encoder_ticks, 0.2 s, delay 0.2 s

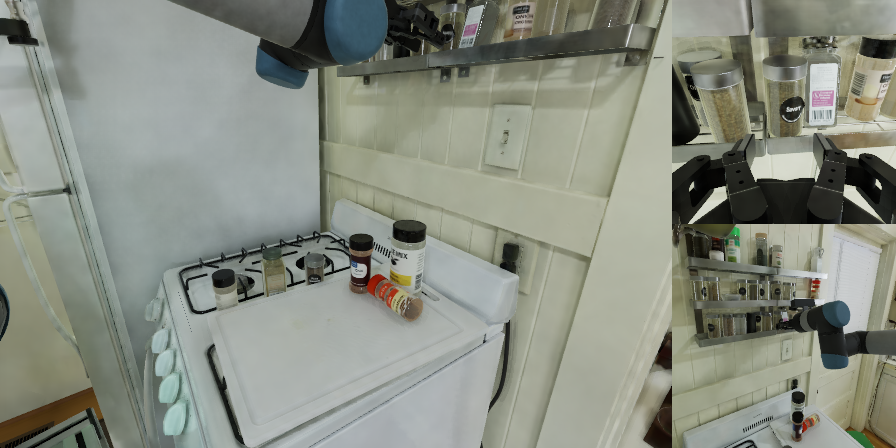R joints -191 -80 95 -177 -94 1, 727 -19 543, 92 -24 -31, -25 -97 0, 53. Camera 144 -388 453, 65 67 -36, 72 -70 0
-123,1137,3127,38,984,2058,53

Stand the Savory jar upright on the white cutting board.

-127,1179,3033,90,989,2063,53
